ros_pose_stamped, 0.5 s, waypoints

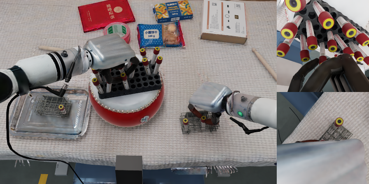R 285 -193 75, -29 5 -96, 69 70 -18, 14, tips -12 96 117, -29 110 147, -27 73 82, -42 76 72, -57 80 60. L 340 37 210, -19 -33 -92, 67 -73 12, 15, tips 7 100 117, 28 116 144, 27 80 87, 42 86 73, 58 86 61. Camera -12 -17 722, 51 3 -86, 2 -100 -2
right_pose: {position: {x: 0.2849, y: -0.1934, z: 0.0748}, orientation: {x: -0.387, y: -0.910, z: 0.036, w: 0.145}}
right_gripper: {position: 0.0139}
right_thumb: {thumb_x: -0.0122, thumb_y: 0.0963, thumb_z: 0.1167}
right_index: {index_x: -0.0295, index_y: 0.1103, index_z: 0.1468}
right_middle: {middle_x: -0.0265, middle_y: 0.0733, middle_z: 0.0822}
right_ring: {ring_x: -0.0420, ring_y: 0.0757, ring_z: 0.0724}
right_little: {little_x: -0.0573, little_y: 0.0805, little_z: 0.0599}
left_pose: {position: {x: 0.3398, y: 0.0369, z: 0.2095}, orientation: {x: 0.918, y: 0.346, z: -0.152, w: 0.123}}
left_gripper: {position: 0.0149}
left_thumb: {thumb_x: 0.0065, thumb_y: 0.0999, thumb_z: 0.1173}
left_index: {index_x: 0.0279, index_y: 0.1158, index_z: 0.1438}
left_middle: {middle_x: 0.0265, middle_y: 0.0798, middle_z: 0.0871}
left_ring: {ring_x: 0.0417, ring_y: 0.0856, ring_z: 0.0734}
left_little: {little_x: 0.0576, little_y: 0.0859, little_z: 0.0608}

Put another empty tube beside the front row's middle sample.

right_pose: {position: {x: 0.2857, y: -0.1945, z: 0.0871}, orientation: {x: -0.382, y: -0.912, z: 0.003, w: 0.152}}
right_gripper: {position: 0.0000}
left_pose: {position: {x: 0.3399, y: 0.0371, z: 0.2091}, orientation: {x: 0.915, y: 0.349, z: -0.153, w: 0.129}}
left_gripper: {position: 0.0354}
left_thumb: {thumb_x: 0.0080, thumb_y: 0.0979, thumb_z: 0.1219}
left_index: {index_x: 0.0279, index_y: 0.1221, index_z: 0.1458}
left_ring: {ring_x: 0.0418, ring_y: 0.0856, ring_z: 0.0735}
